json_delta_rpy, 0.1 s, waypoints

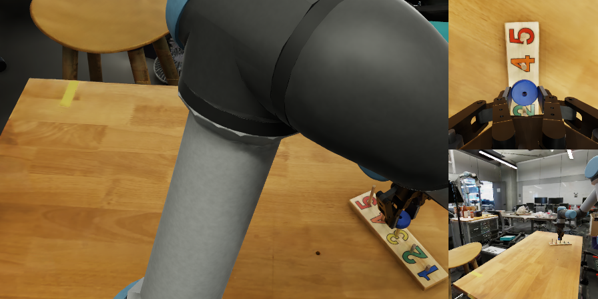R 450 -252 69, 0 0 -100, 55 -84 0, 35. Camera -194 -3 865, 69 7 -72, 10 -99 0

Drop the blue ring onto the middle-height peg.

{"arm": {"position": {"x": -5.1, "y": -3.4, "z": -0.2}, "rotation": {"roll": 0.0, "pitch": -0.2, "yaw": 0.3}, "grip": 0.00}}
